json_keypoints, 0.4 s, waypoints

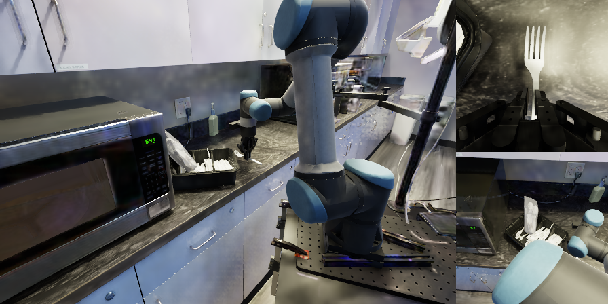R 398 -357 43, 0 0 -100, -44 -90 0, 9. Camera 192 589 493, 28 -87 -41, -95 -30 -2
{"arm": {"points": [398.2, -356.3, 163.1, 404.0, -343.7, 43.1, 391.3, -369.5, 43.2]}}

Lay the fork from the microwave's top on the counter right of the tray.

{"arm": {"points": [397.9, -356.0, 147.7, 401.8, -347.4, 27.6, 392.9, -365.3, 27.7]}}
